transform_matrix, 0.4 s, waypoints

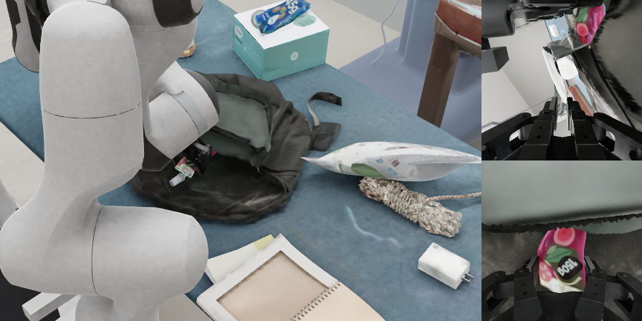R 377 63 41, 27 6 -96, 29 -96 2, 47. L 443 182 135, 44 -89 -16, 28 30 -91, 11. Camera -249 -767 999, 50 54 -68, 73 -68 0
right matrix: 0.917 0.292 0.271 0.377 0.286 -0.956 0.060 0.063 0.276 0.022 -0.961 0.041; gripper: 0.047
left matrix: -0.856 0.278 0.435 0.443 -0.352 0.302 -0.886 0.182 -0.377 -0.912 -0.161 0.135; gripper: 0.011

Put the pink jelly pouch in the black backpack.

right matrix: 0.913 0.314 0.261 0.386 0.302 -0.949 0.086 0.077 0.274 0.000 -0.962 0.034; gripper: 0.070
left matrix: -0.857 0.277 0.435 0.443 -0.352 0.303 -0.886 0.181 -0.377 -0.912 -0.162 0.135; gripper: 0.000
